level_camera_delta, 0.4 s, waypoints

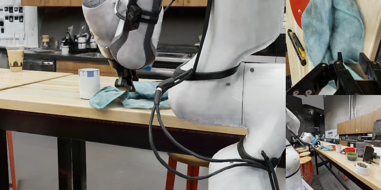R -28 192 1214, 23 69 69, -21 73 -65, 35. Camera 272, 0 18 98, 100 0 0

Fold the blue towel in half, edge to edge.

R513551511507505497499
